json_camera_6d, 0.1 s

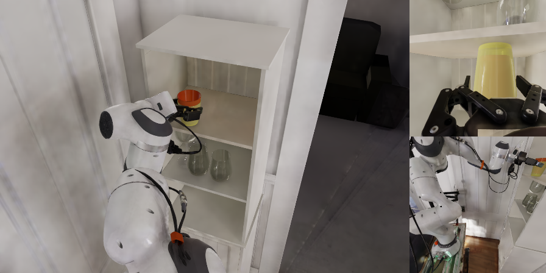R -46 -101 1055, 58 -21 79, -79 -36 49, 88. Camera 1124, 0 -79 -61
{"arm": {"position": [-0.046, -0.101, 1.055], "rotation": [-0.187, 0.908, 0.375, -0.795, -0.364, 0.486], "gripper": 0.088}}

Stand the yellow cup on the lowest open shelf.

{"arm": {"position": [-0.048, -0.090, 1.059], "rotation": [-0.210, 0.911, 0.356, -0.795, -0.371, 0.480], "gripper": 0.089}}
